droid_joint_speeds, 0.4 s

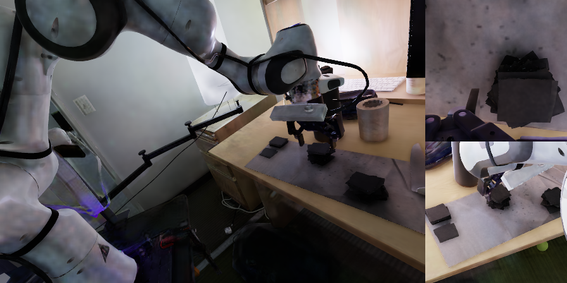R joints 4 42 9 -97 -10 138 -18, 662 139 56, 0 -1 -100, -56 83 -1, 88. Camera 387 -373 457, -1 91 -42, 91 -17 -38

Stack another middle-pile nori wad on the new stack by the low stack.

[0.04, 0.00, -0.04, 0.01, 0.04, 0.00, -0.03, 0.00]
